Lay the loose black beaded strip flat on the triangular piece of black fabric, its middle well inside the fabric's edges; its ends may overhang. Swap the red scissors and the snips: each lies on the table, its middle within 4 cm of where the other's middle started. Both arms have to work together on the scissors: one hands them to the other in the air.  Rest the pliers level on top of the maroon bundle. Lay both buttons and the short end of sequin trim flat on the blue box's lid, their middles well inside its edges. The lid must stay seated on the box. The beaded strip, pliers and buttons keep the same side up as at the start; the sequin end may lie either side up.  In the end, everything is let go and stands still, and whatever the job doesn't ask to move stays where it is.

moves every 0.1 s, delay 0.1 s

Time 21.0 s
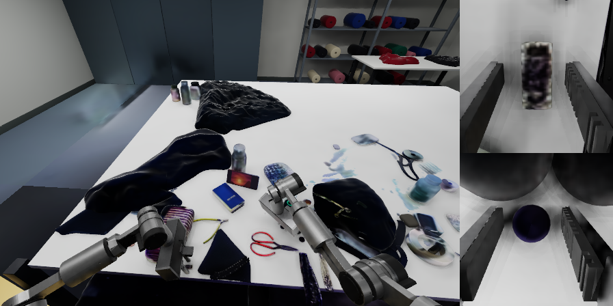C537 R556692369530592525562501422032e566614289 L463692329521598501505500400033e396627281 E500537

L500500500
L499500500
R500499500 L500498500
R500498499 L500499499
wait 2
R500501501
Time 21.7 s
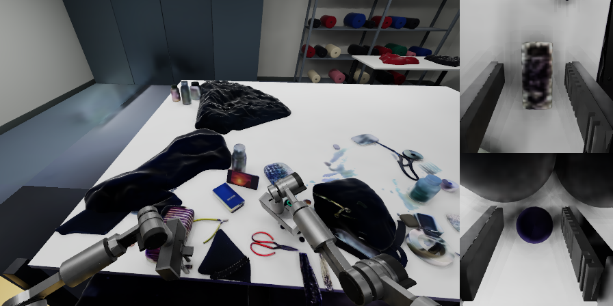C537 R556692369530592525562501422032e566614289 L463692329521598501505500400033e396627281 E500537

R500502502
R500502501
R500500500
R500500500
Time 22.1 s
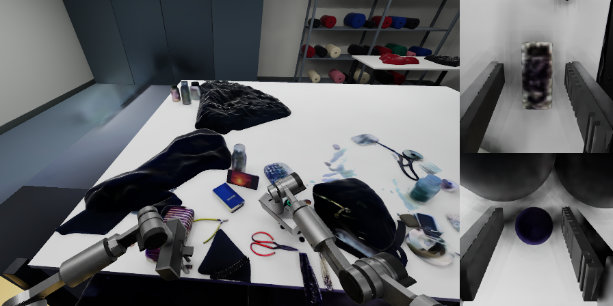C537 R556692370530592525562501422032e566614289 L463692329521598501505500400033e396627281 E500537

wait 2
R500500499 L500501500
R501500499 L500501501
R501500499499499500480 L500500501499500500476
R500500499499499500480 L500500500499500500476
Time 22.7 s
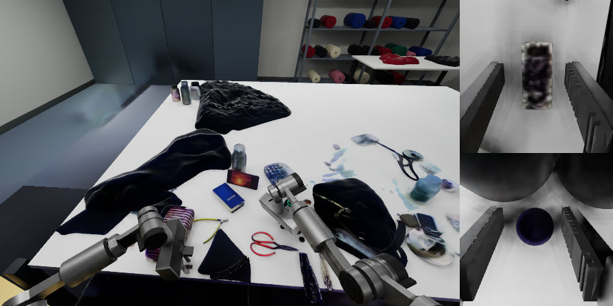C537 R556692369530592524563500422021e566614289 L463692329521598501505500400019e396627281 E500537

R499500500501500500489 L500500500500500500486
R500500500501500500493 L500500500500500500495
R500500500500500500493 L500500500500500500495
R500500500500500500493 L501500500500500500495
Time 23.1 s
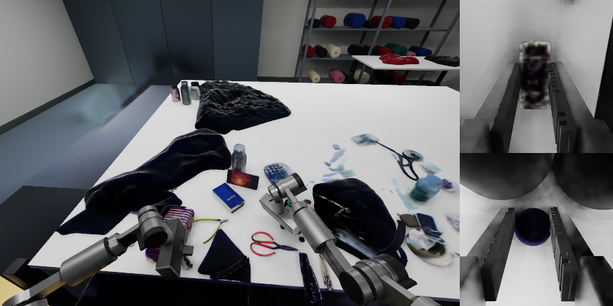C537 R556692369530592525563501422019e566614288 L463692330521598502505501400015e396627281 E500537

R500492500 L503492500500500500504
R500484500 L505484500
R487475509503493499490 L508475514502494496500
R475468517507486498490 L513468528505487491500e507500501
